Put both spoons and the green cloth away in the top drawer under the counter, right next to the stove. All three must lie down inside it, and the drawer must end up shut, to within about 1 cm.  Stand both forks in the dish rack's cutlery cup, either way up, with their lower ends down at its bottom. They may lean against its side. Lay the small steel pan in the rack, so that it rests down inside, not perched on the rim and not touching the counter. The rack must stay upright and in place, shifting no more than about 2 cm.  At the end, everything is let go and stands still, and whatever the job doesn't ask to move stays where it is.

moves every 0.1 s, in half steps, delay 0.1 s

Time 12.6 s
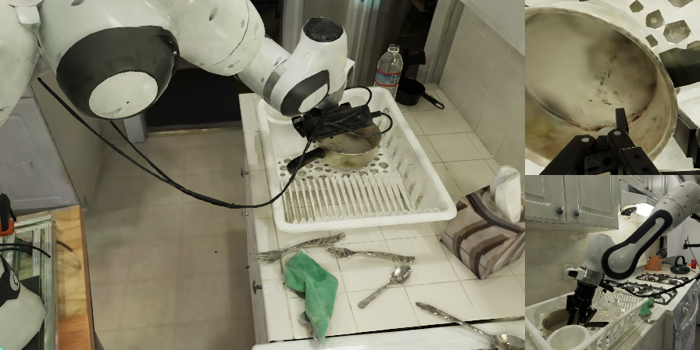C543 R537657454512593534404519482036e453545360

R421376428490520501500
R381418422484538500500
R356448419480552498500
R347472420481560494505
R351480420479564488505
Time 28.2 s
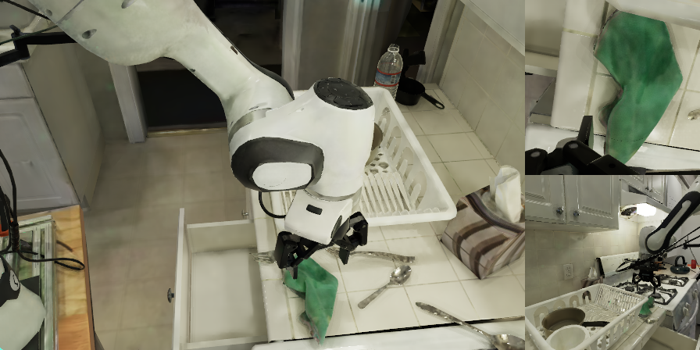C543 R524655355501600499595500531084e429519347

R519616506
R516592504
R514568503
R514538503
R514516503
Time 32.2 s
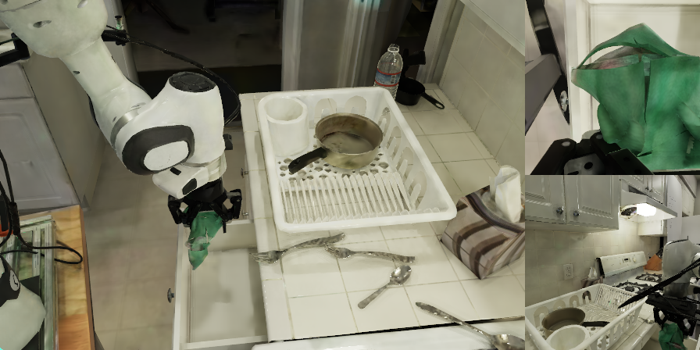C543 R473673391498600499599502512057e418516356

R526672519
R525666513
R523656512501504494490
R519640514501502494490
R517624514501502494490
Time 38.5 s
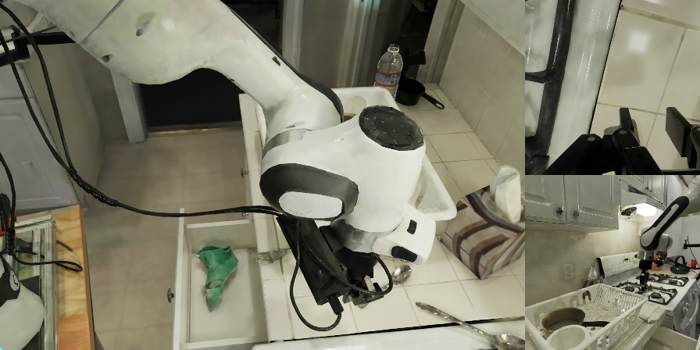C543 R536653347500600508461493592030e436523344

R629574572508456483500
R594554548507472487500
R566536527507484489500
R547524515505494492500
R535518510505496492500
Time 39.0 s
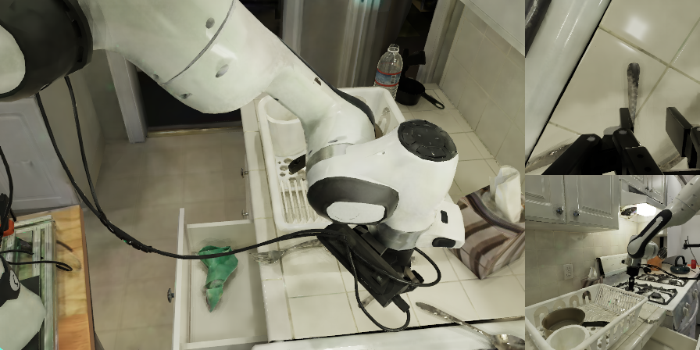C543 R551661355504599511441494580030e448534345

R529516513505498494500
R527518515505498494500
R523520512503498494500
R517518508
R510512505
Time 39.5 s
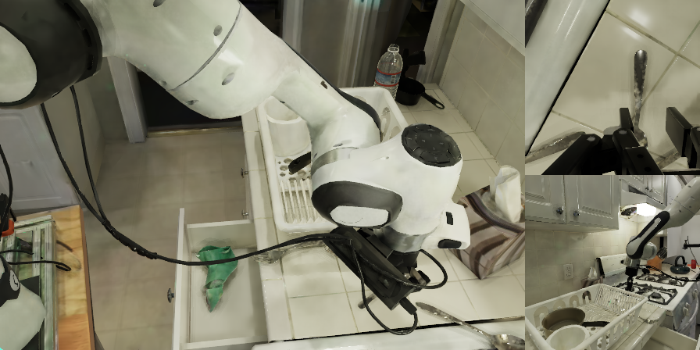C543 R554663356506599512440494580030e450536345

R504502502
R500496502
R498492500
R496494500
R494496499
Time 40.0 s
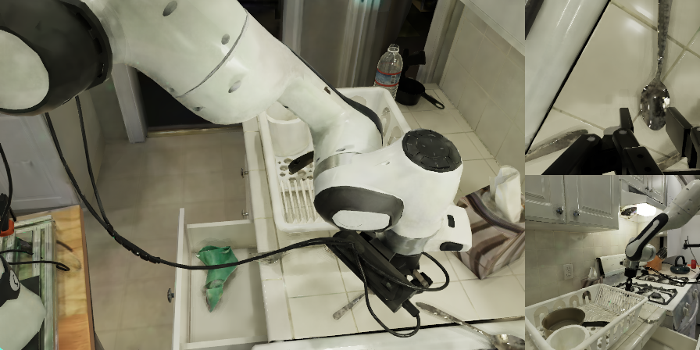C543 R556664357507599513439494579030e451537345

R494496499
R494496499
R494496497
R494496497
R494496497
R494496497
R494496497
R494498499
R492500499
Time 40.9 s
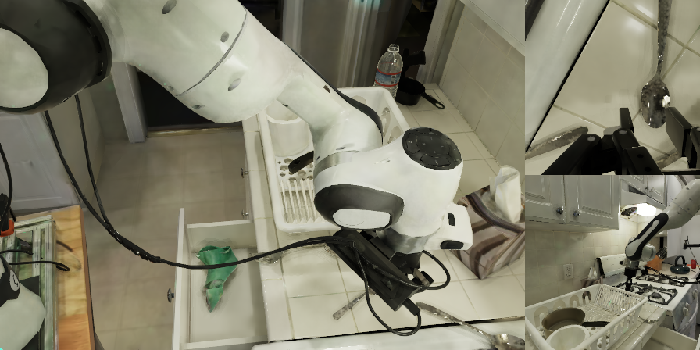C543 R556664357507599512439495579030e451537346

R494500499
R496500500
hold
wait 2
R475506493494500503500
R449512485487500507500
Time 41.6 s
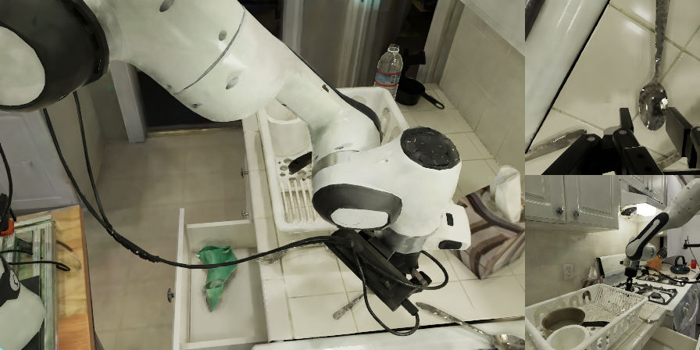C543 R555664357507599512439494579030e450536346

R432516479483500508500
R426514476481500508500
R446508482483502504500
R469514487488502501500
R491524493492502497500
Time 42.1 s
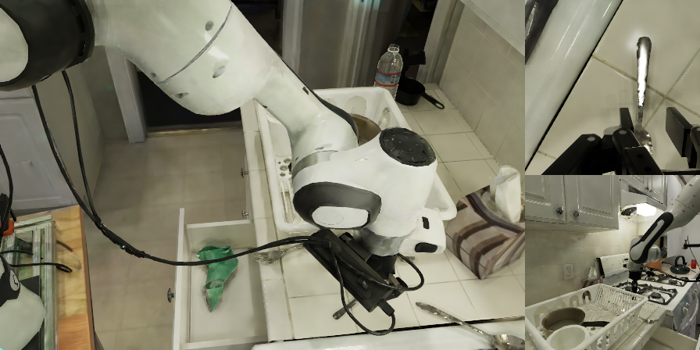C543 R544667354501600505439497579030e447534348

R501524494494502497500
R507528495494502497500
R513530495
R517534496496502496500
R518536498496502496500
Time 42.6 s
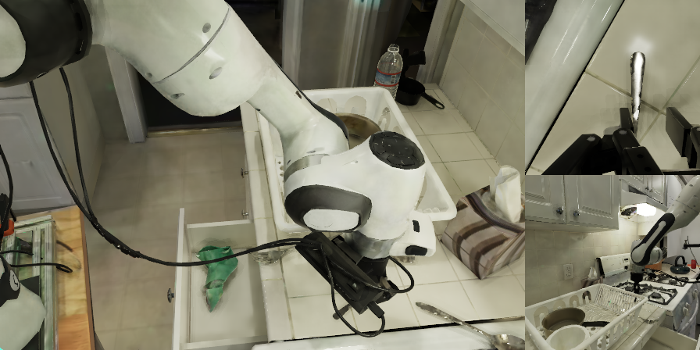C543 R542669354500600504439497579030e447533348

R518534498
R520532500
R520532500
R522528500
R522528502
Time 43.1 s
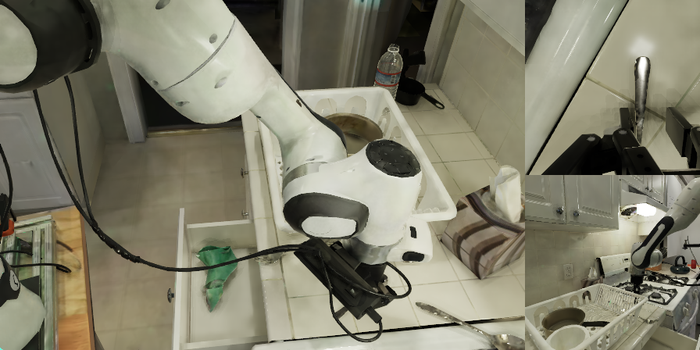C543 R542672353501600504439498579030e448535349

R524524502
R524520502
R524516502
R524516502
R524516502
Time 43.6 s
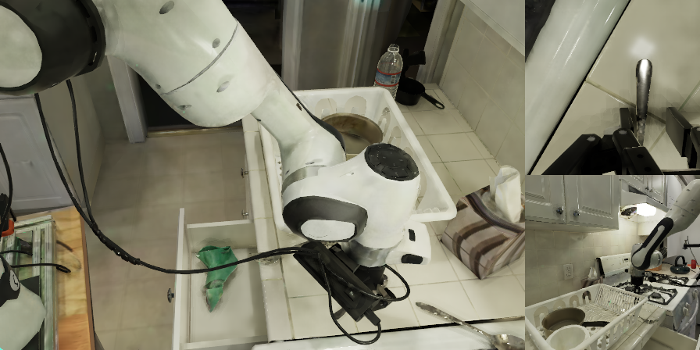C543 R542673353501600503439498579030e449535349

R522514504
R516512504
R500500500
hold
hold
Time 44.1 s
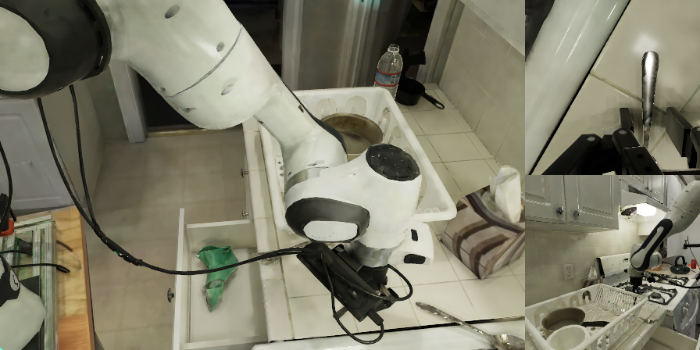C543 R543674353502600503439499579030e450536349

hold
R498498500500500500488
R498496500500500500488
R496496500500500500472
R494496499500500502482
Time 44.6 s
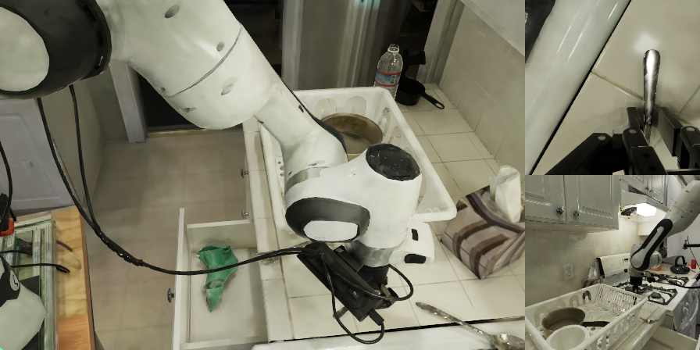C543 R544674353503600503439499580018e450536349

R494496499500500502483
R494496499500500502493
R494496499500500502494
R494496499500500502494
R494496499500500502494
R494496499
R494496499
R494496499
R494496499
R494496499
R494496499
R496496500
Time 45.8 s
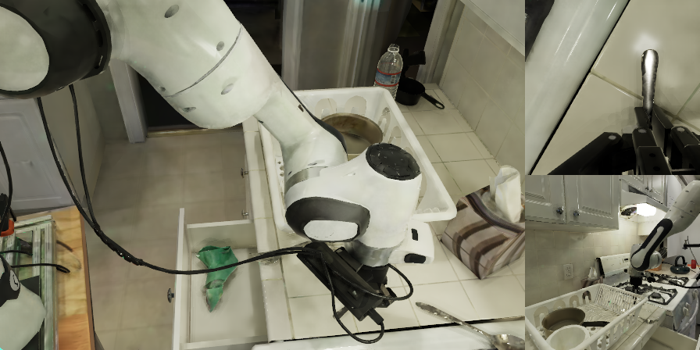C543 R544674353502600503439499580006e450536349

R498496500
R498498498
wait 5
R496466496
R493434491
R473412487500512498494
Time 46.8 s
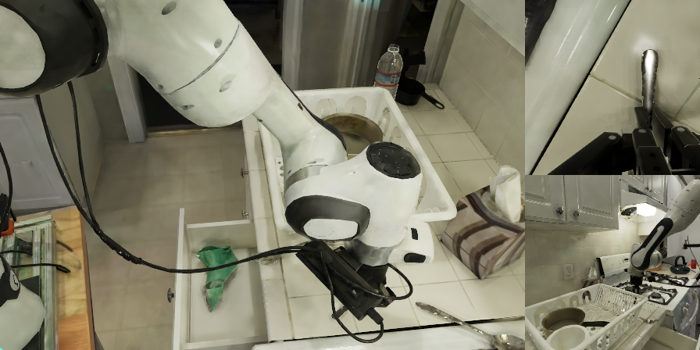C543 R543672353502600503439499580006e448535349

R453400485500524498494
R423422488498544498494
R400446492498558498494
R382472496496570498494
R375488499497576494494
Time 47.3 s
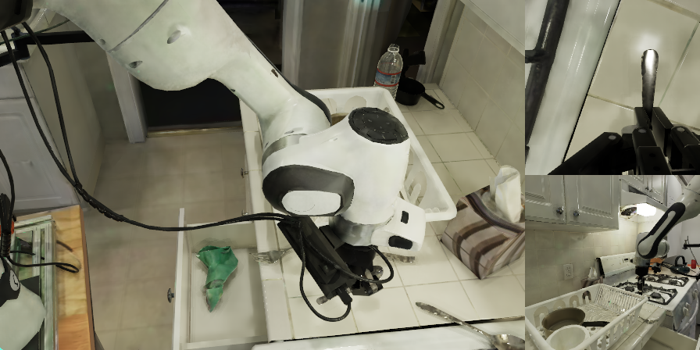C543 R534658350502600501459500591006e437524348

R363502502495580491494
R351510507495582489494
R336522515497574490494
R329532525499568488494
R328546533499554488494
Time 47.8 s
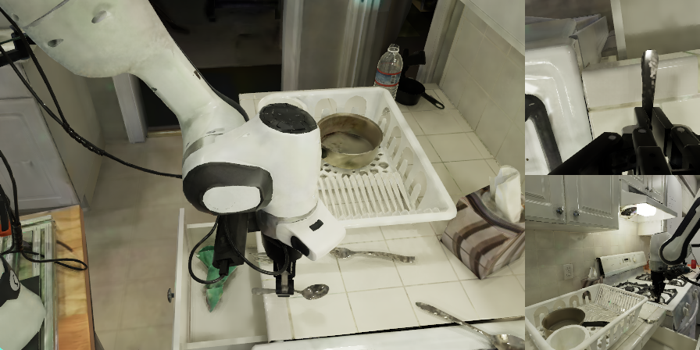C543 R507661350502600494508506600006e423516348

R331554537501546488494
R359570542503536490494
R389580543505530490494
R450592539503520492494
R501604532503514494494
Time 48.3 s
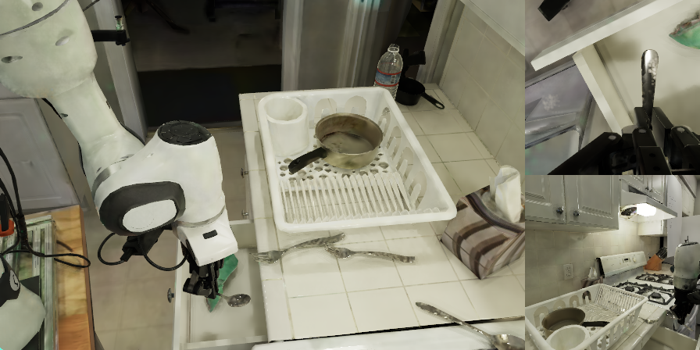C543 R476673357503600492533506594006e417514349

R536618524500506496494
R552632519
R553632511
R548630507
R540624506
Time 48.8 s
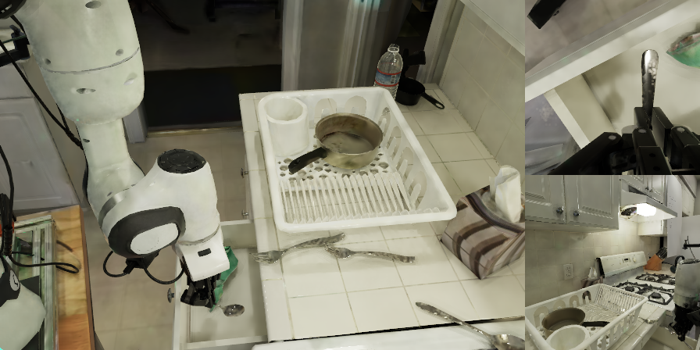C543 R475690361504600492537506593006e433524359

R536620506
R531616507
R531616509
R529604509
R527594509502504496494
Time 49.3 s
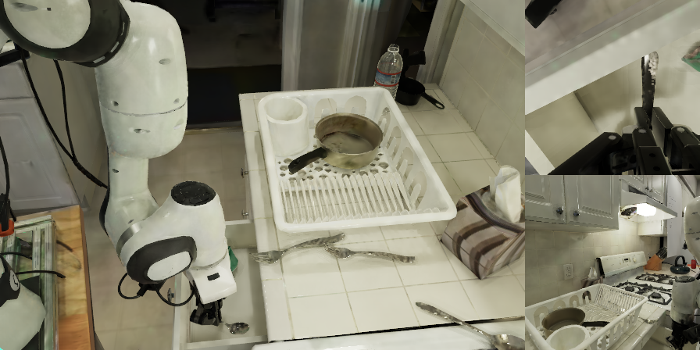C543 R477707360503600491536507593006e447540367

R525570509503504494494
R523550508503502494494
R517532510505502494516
R509524509504502496516
R509518509504502496516
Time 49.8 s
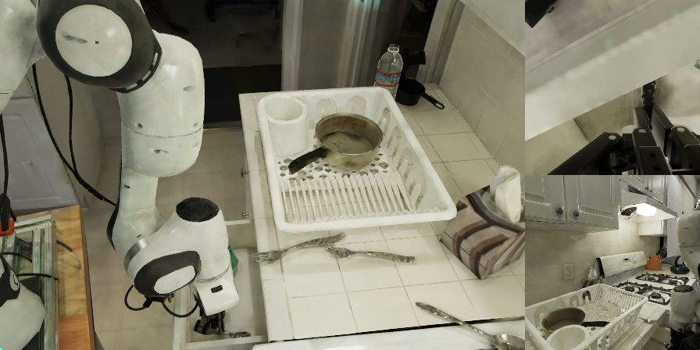C543 R477715360504600491537507593011e453548370

R509518509504502496507
R511518509
R511518509
R511518509
R511518509
R509516507
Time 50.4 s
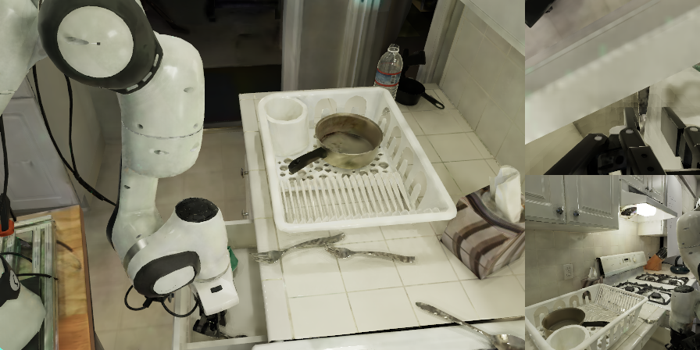C543 R477716361504600491537506593022e453549370

R510514503
R508508499
R506504499
hold
hold
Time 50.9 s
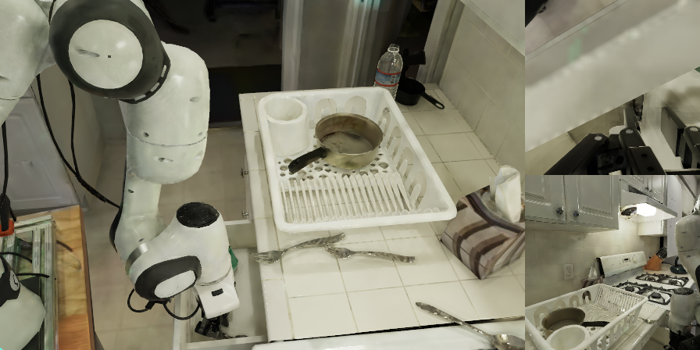C543 R479718361505600493539505592022e455552370

R498496500
R498496500
R498496500
R498496500
R498496500
